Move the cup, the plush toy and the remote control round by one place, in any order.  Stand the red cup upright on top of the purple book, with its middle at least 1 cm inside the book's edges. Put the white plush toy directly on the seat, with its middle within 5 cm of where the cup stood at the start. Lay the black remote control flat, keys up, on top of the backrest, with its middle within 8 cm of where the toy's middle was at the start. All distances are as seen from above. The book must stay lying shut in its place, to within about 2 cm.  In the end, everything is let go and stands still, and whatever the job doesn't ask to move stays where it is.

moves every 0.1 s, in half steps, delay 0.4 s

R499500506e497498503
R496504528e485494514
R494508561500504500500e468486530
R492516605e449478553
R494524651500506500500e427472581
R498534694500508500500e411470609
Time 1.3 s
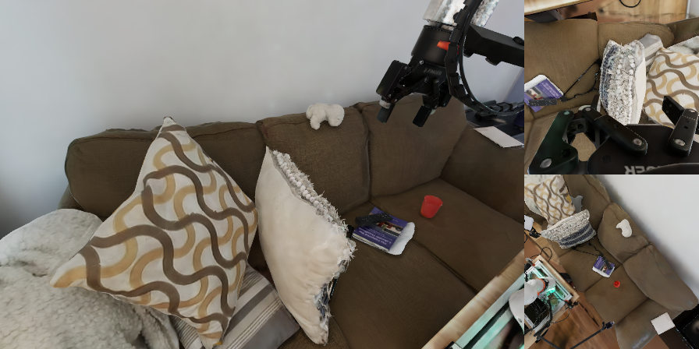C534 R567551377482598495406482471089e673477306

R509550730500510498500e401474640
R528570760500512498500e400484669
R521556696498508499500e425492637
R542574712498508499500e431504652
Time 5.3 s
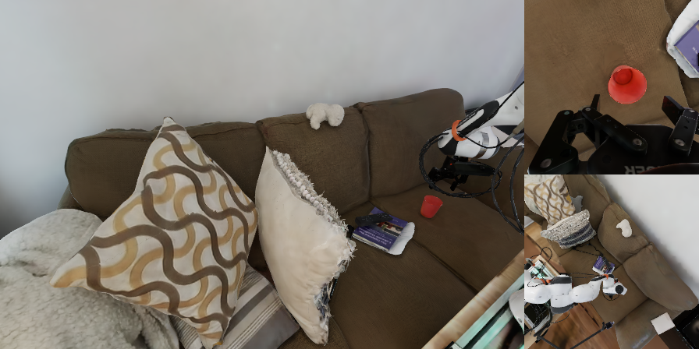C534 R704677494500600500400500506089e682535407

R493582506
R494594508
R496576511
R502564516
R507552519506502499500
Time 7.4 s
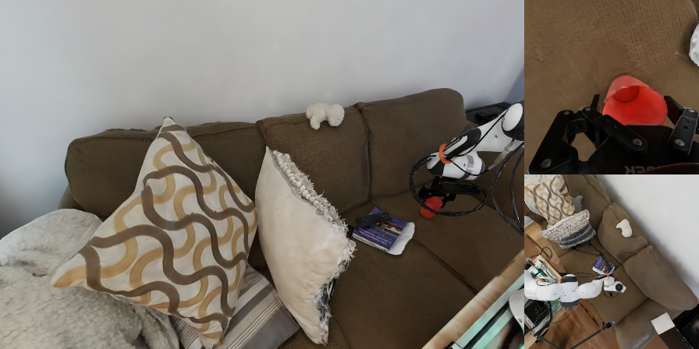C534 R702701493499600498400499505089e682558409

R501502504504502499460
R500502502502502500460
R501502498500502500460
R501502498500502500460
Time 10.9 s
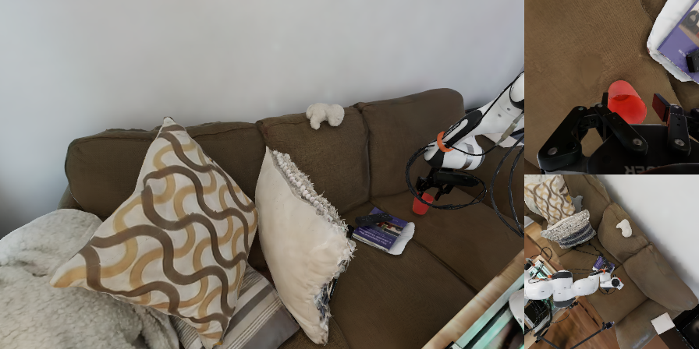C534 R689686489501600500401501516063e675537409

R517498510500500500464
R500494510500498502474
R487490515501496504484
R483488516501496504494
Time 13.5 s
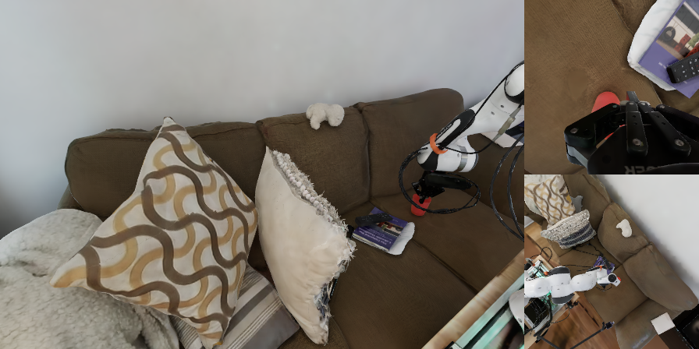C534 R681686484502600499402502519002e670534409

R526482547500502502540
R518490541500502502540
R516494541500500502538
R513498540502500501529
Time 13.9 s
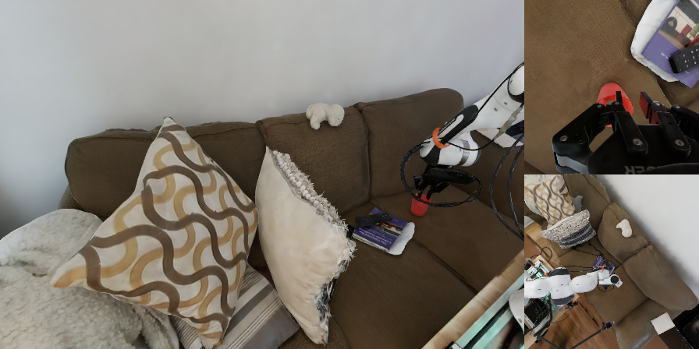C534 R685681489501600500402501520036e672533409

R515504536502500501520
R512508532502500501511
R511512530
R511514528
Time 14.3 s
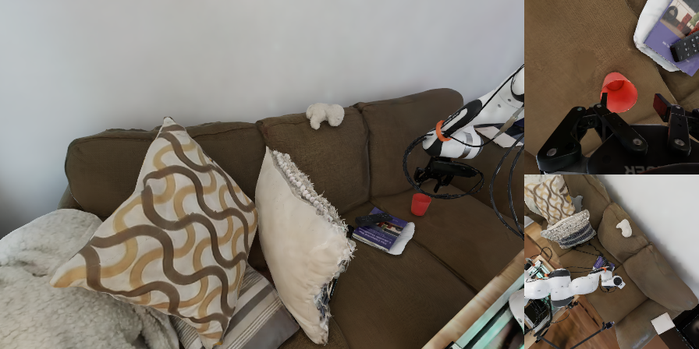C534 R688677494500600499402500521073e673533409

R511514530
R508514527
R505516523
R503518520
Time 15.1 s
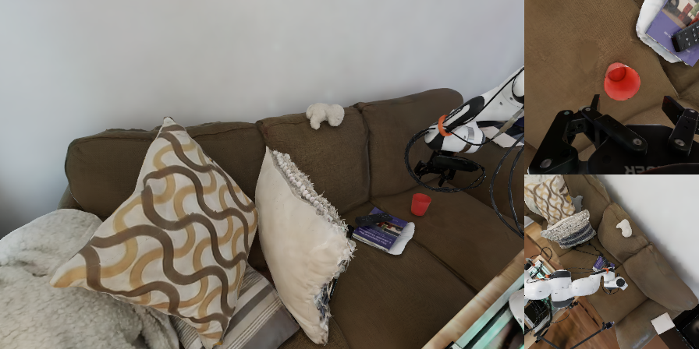C534 R691674499499600500402499521089e675535409

R502514508
R501506506
hold
R500496502
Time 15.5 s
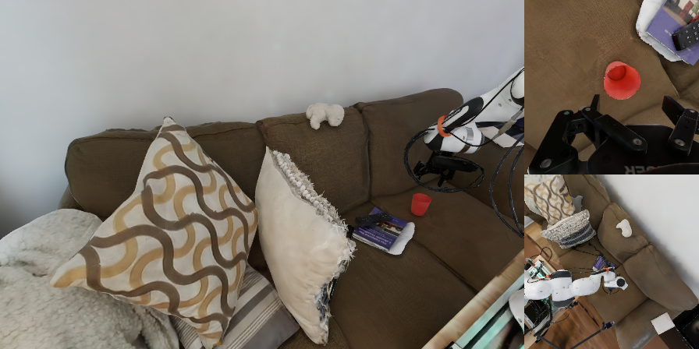C534 R691675500499600500402499521089e675536409

R500496498
R499496496
R499498496
R499498496
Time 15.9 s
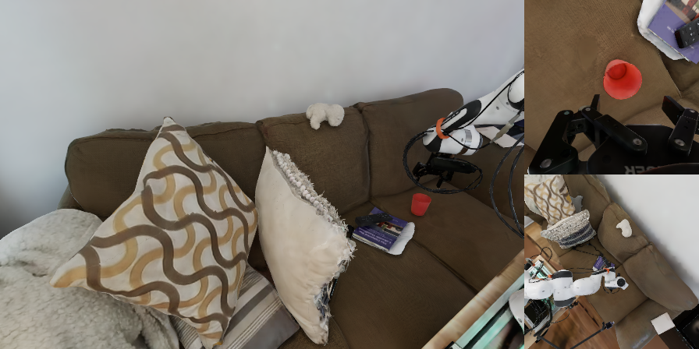C534 R691677501499600500402499521089e675539410

R499498496
R499498496
R499498496
R499498496
R501522494496502499500
R504546489493504496500
R506568488490504492500
R509586496489506488500
R511592502493506487500
R511588510497504488500
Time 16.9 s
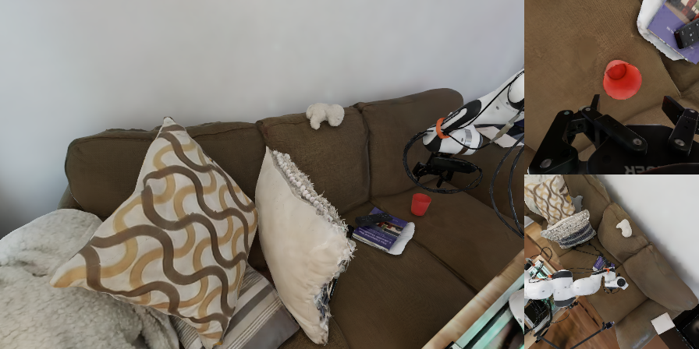C534 R691678500499600499402499521089e675539410

R509568514499504488500
R512556516502502489500
R514544517502502489500
R514538515502502489500
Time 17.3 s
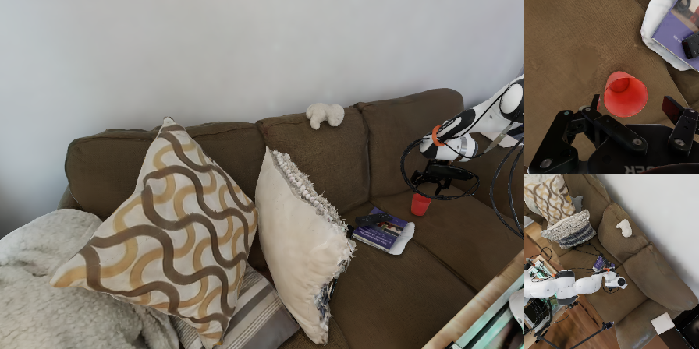C534 R691687496499600494402501522089e675546411

R511530514502502489500
R511528512500502492500
R511526512500502492500
R511528512500502492500
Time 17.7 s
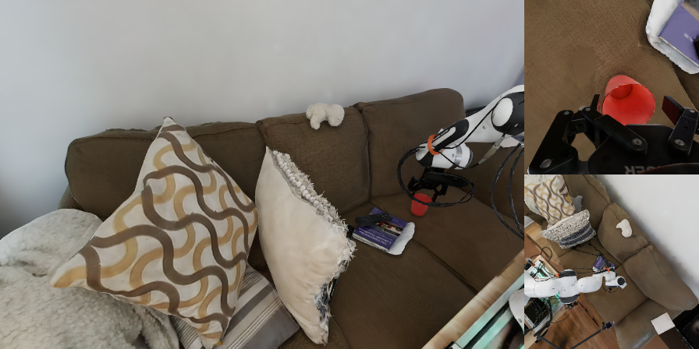C534 R691695496500600493403501522089e674554411

R511526510502502491500
R511526510502502491500
R510526508502502491500
R511520510502502491500
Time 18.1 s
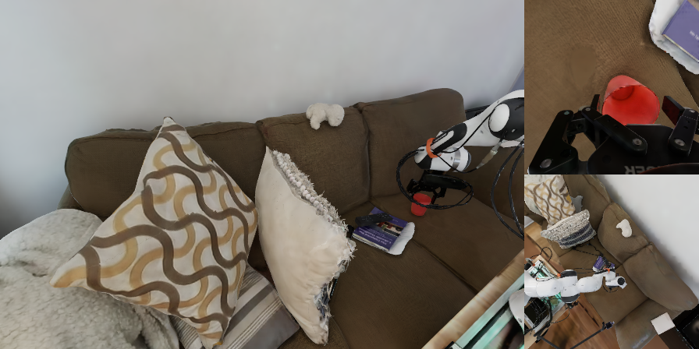C534 R691698497500600493403502522089e674558411

R511516510502502491500
R511512512502502491500
R511510512502502491500
R511508510502502491460
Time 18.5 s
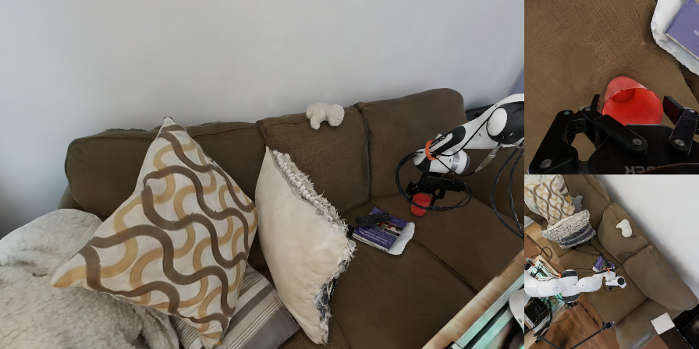C534 R691701496500600493403502522089e674560411

R508508506500502492460
R505508505501502494460
R501504504501500496460
R502506500500500498460
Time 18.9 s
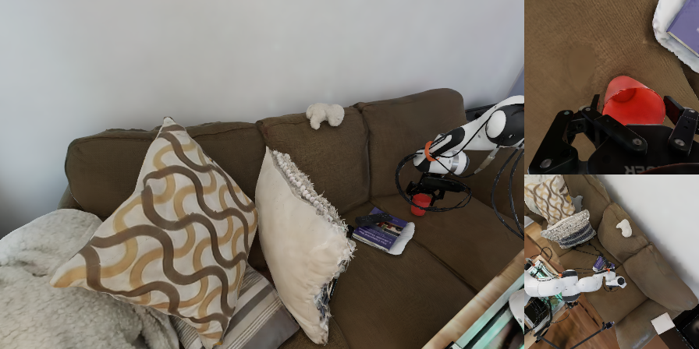C534 R692702497501600494403502523087e674562411

R503504497500500498460
R503504497
R503504497
R503504497
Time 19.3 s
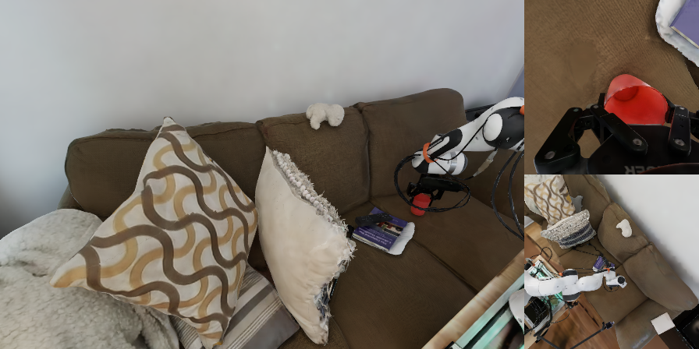C534 R692702498504600494403505523075e673563411

R503504497
R503504495
R503504495
R503504495
R503504495
R503504495
R503504495
R503504495
R503504495
R503504495
R503504495
R503504495
R503504495
R503504495
R503476495500502500490
R503450495
R493416489500504500490
R482382484500506502490
R456370469500506502490
R436370453501506504490
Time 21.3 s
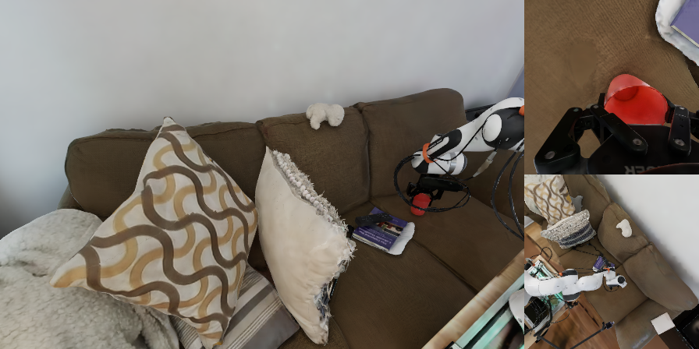C534 R692702498504600494403506524075e673562411

R417392433499506504490
R405416420499506504490
R401438410499506504490
R398452409501506504490
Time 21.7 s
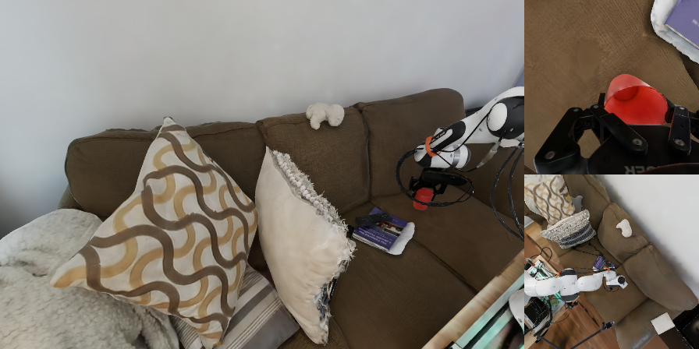C534 R692693499505600495404506526075e672554412

R401458410501508504490
R404460414501508504490
R406458415501508504490
R407456417503508503490
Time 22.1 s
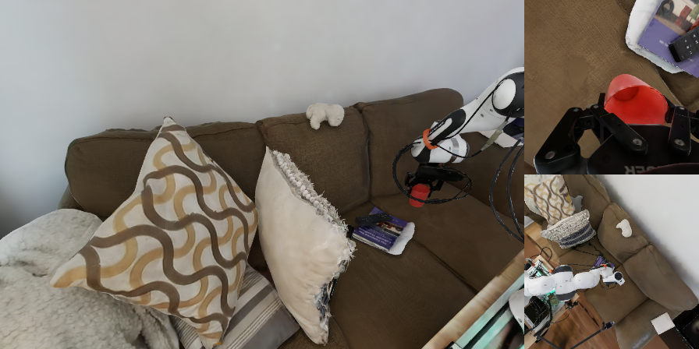C534 R681686493505600495404506528075e667541411

R407456419503508503490
R407456419503508503490
R407456419501508504490
R409456421501508504490
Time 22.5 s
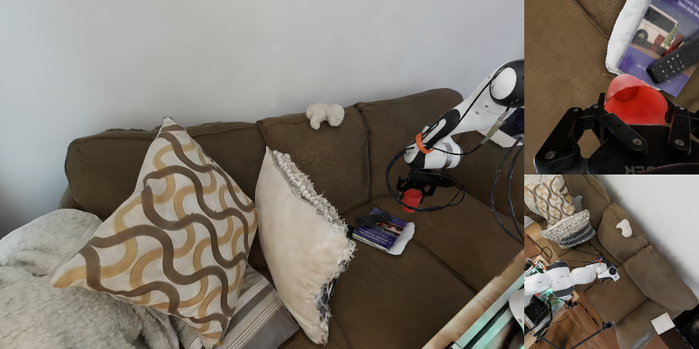C534 R668686484505600495405506531075e661534410

R411456420503508503490
R412456422503508503490
R411458420503508503490
R413458420503508503490
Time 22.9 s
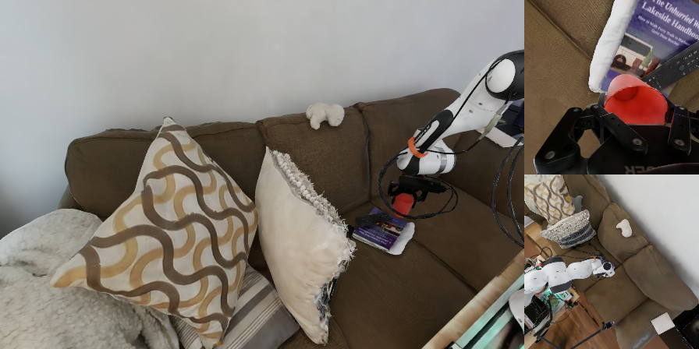C534 R655686475504600496406505534075e654529409

R414464422502508501490
R416468423502508501490
R424490430502506501490
R436506437501506504490
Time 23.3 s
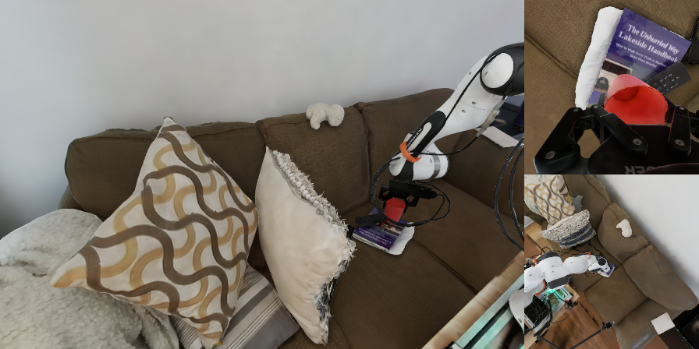C534 R643686467504600496407505536075e646526406

R458504452
R474516467
R482524475
R483526481
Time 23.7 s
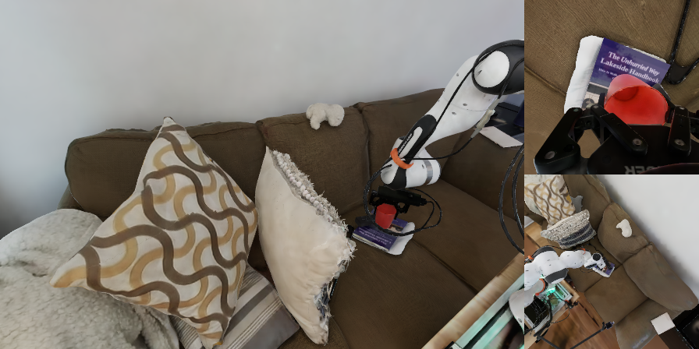C534 R630687458504600497408505538075e639525404

R481518488
R478514493
R477510497
R477508497
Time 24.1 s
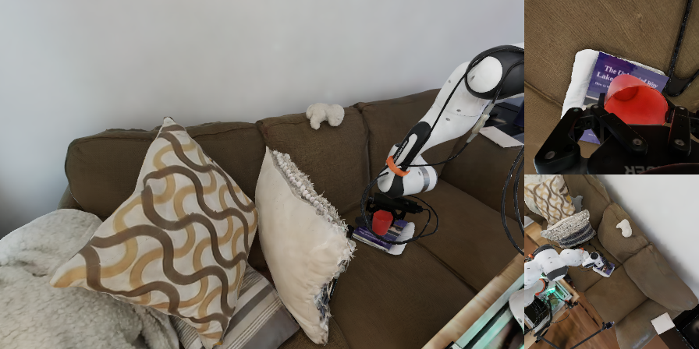C534 R628691454504600496408505539075e636527404

R477508497
R477504497
R477504497
R477504497
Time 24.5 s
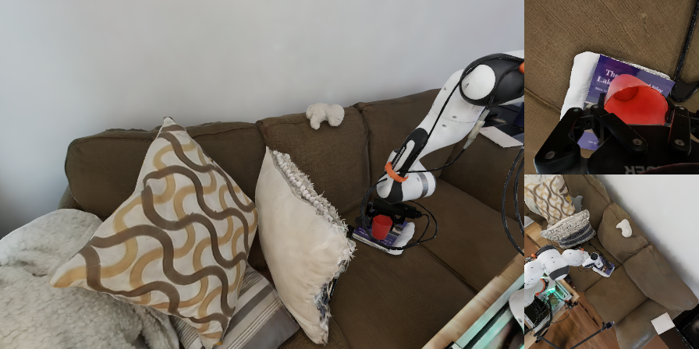C534 R628696453504600496408505539075e635531405

R479502497
R479502497
R479500497
R479500497
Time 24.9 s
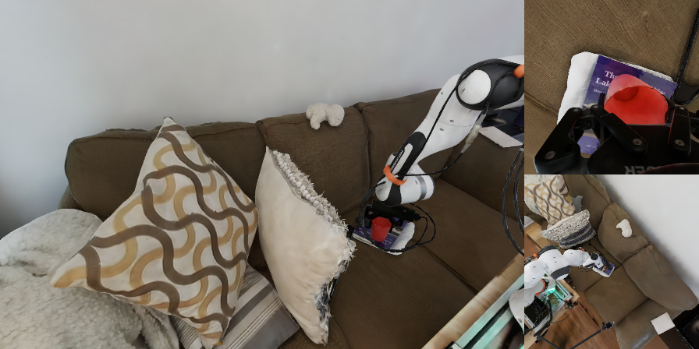C534 R628698453504600496408505539075e635534406

R479500497
R479498497503502503514
R479498497503502503514
R479498497503500503514
R485498495501500504507
R495492497
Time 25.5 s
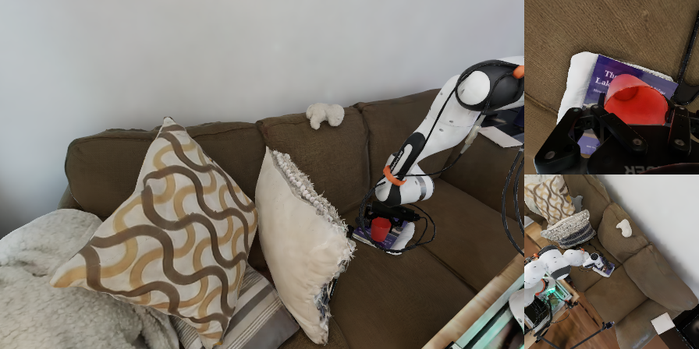C534 R628699453504600496408505539075e635534406

R502490501
R507488503
R506488501
R506488501
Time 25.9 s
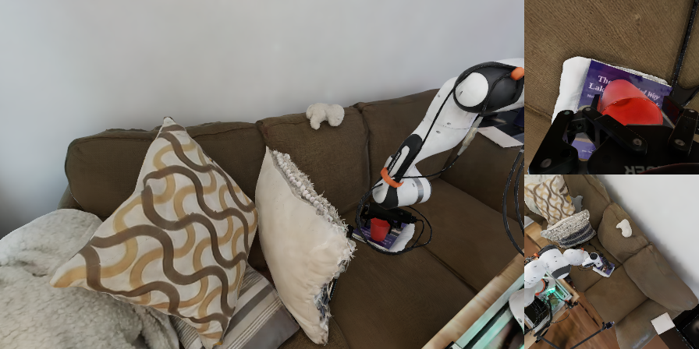C534 R625700453503600498409503541089e634535406

R506490499
R503490497
R501494494
R500496492
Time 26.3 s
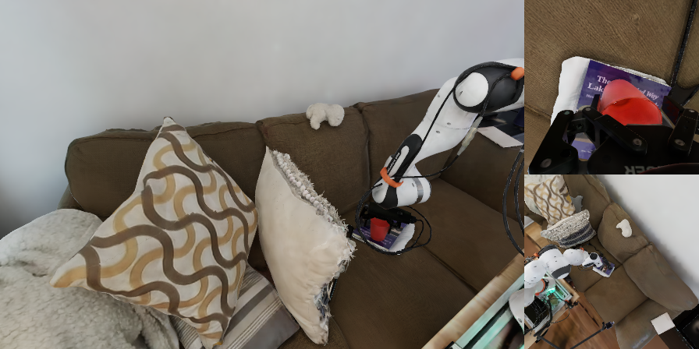C534 R625700453502600498409503541089e634535406

R500498490
R500498490
R498498492
R499498496
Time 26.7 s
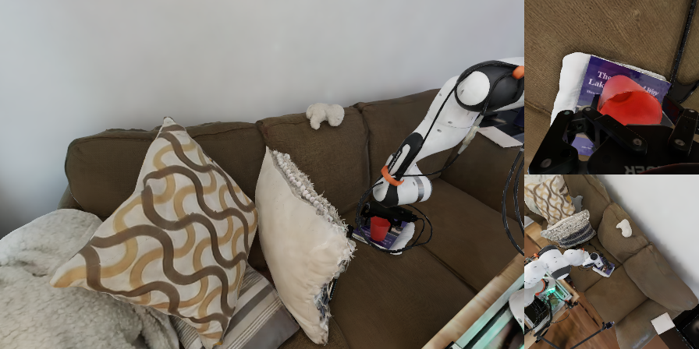C534 R626699454502600498408503540089e635535406

hold
hold
hold
hold
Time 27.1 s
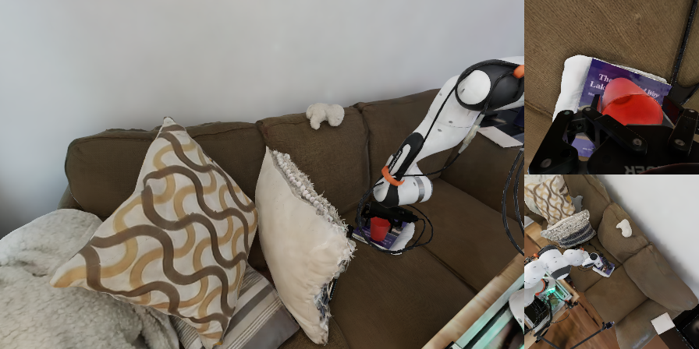C534 R626699453502600498408503540089e635534406

hold
R499470502504506501500
R499438502507512504500
R497396505512522509500
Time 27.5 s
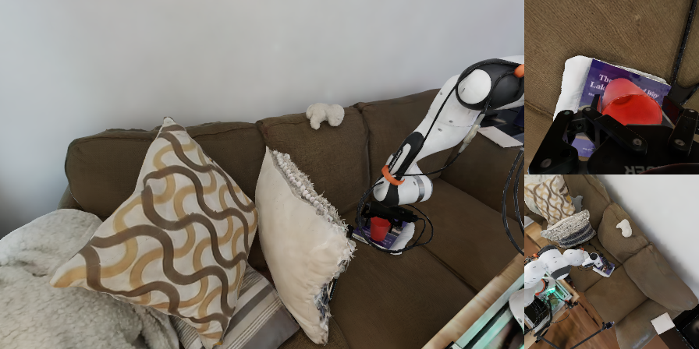C534 R626698453502600497408503540089e635533406

R494364508517528512500
R484344520520534514500
R476338530522536513500
R460348550522538513500
R448360566522538513500
R437376581522538513500
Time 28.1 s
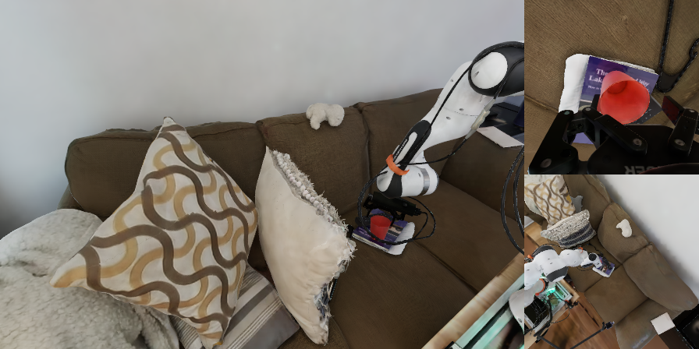C534 R625686455498600502412497548089e637524403

R431390590522538513500
R426398595522538513500
R424402606521540511500
R426402612521540511500
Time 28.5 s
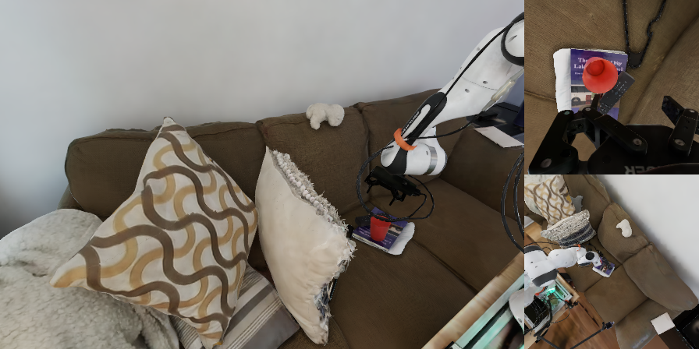C534 R619664464492599513422485560089e640509396

R425402616519540512500
R423402617520538514500
R423402619520538514500
R423402619520538514500
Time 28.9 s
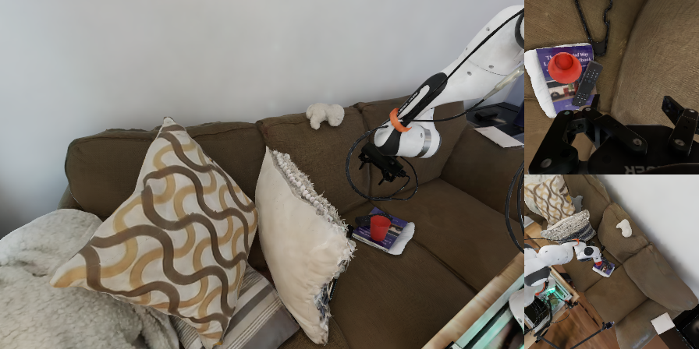C534 R610647477488596526434473571089e637502390

R421402619520538514500
R417404620522538513500
R416406622522538513500
R413412627524538513500
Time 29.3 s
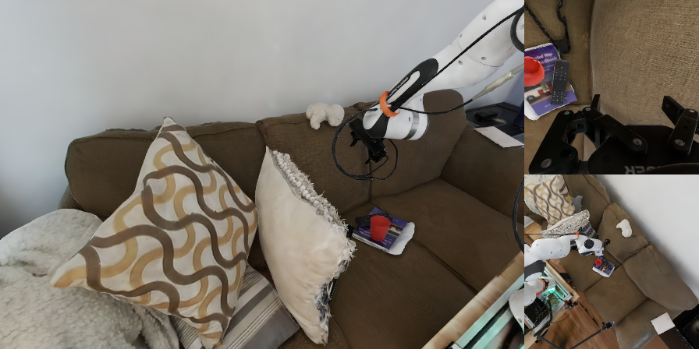C534 R600632492487592537450462577089e630501386

R411414630524536513500
R412420625523534511500
R413424619523532511500
R418436607521528510500
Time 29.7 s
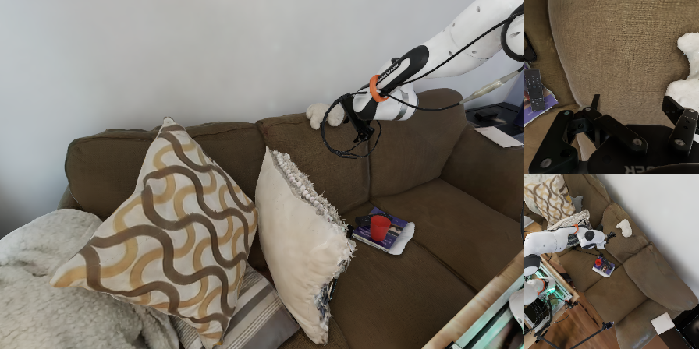C534 R591615506488587547467452581089e624502382

R421444594520524508500
R436468568515516505500
R447486547513508501500
R458498530508504500500
